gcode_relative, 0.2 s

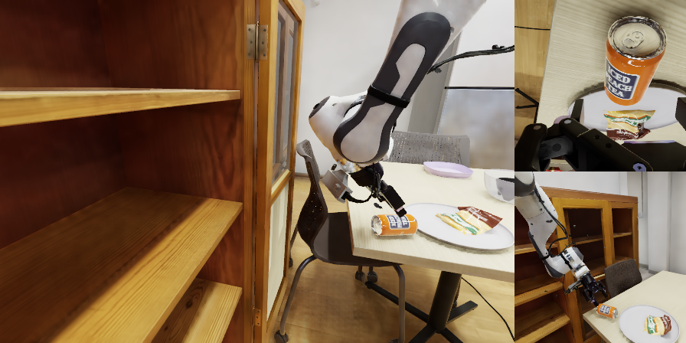R 549 -136 86, -19 -62 -76, 96 -27 -2, 87. Camera 94 407 385, 90 -31 -31, -32 -95 0

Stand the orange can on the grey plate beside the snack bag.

G91 G1 X-1.0 Y-1.2 Z-12.7 A0.0 B0.0 C0.0 S87.3
